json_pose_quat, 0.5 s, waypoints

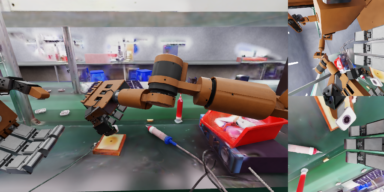R 534 121 67, 11 -46 -88, -99 1 -13, 37, tips -134 -52 132, -144 -103 130, -111 -122 127, -89 -148 114. L 358 239 222, -11 -94 32, -51 -22 -83, 68, tips -131 54 134, -162 133 129, -136 159 128, -111 184 116. Base. Camera 72 1 364, 94 0 -35, 0 -100 0
{"right": {"position": [0.534, 0.121, 0.067], "rotation": [0.121, 0.671, -0.700, 0.212], "gripper": 0.037, "thumb": [-0.134, -0.052, 0.132], "index": [-0.144, -0.103, 0.130], "middle": [-0.111, -0.122, 0.127], "ring": [-0.089, -0.148, 0.114]}, "left": {"position": [0.358, 0.239, 0.222], "rotation": [0.249, 0.113, -0.572, 0.773], "gripper": 0.068, "thumb": [-0.131, 0.054, 0.134], "index": [-0.162, 0.133, 0.129], "middle": [-0.136, 0.159, 0.128], "ring": [-0.111, 0.184, 0.116]}, "base": [0.000, 0.000, 0.000]}

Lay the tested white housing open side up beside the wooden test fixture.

{"right": {"position": [0.535, 0.121, 0.071], "rotation": [0.119, 0.672, -0.706, 0.186], "gripper": 0.036, "thumb": [-0.134, -0.051, 0.133], "index": [-0.145, -0.103, 0.130]}, "left": {"rotation": [0.250, 0.113, -0.572, 0.773], "index": [-0.163, 0.133, 0.129], "middle": [-0.137, 0.160, 0.128]}, "base": [0.000, 0.000, 0.001]}
